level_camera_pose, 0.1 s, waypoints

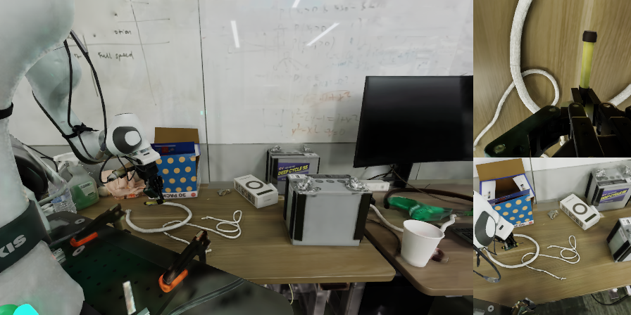R -310 401 682, 24 97 0, -4 1 100, 11. Camera 492, 0 31 95, 100 1 0
R422600421524597500496501600011

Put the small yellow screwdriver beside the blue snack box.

R421616424523597501496500600000
